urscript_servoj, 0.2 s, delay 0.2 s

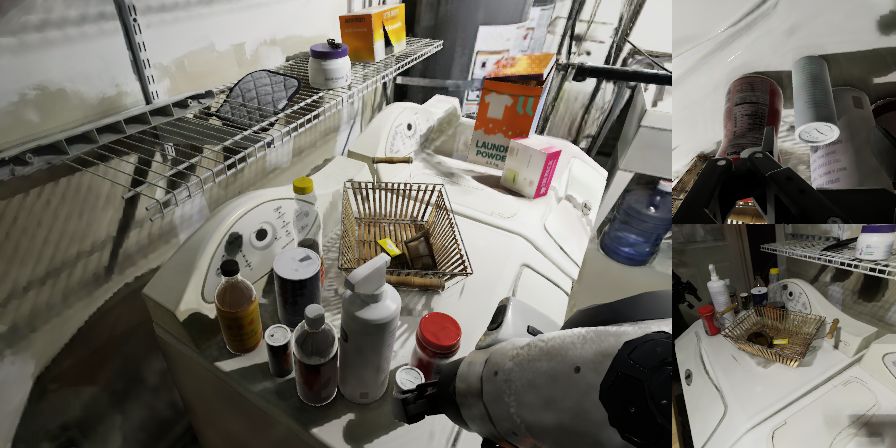R joints -18 -39 72 -147 4 133 87, 343 279 108, 42 -35 -84, 64 77 0, 68. Camera 296 587 593, 42 -69 -59, -85 -53 0
servoj([-0.3196, -0.6746, 1.2521, -2.5633, 0.0670, 2.3217, 1.5191])
rq_move(50)

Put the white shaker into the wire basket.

servoj([-0.4044, -0.6469, 1.3181, -2.5858, 0.0544, 2.4031, 1.5261])
rq_move(48)
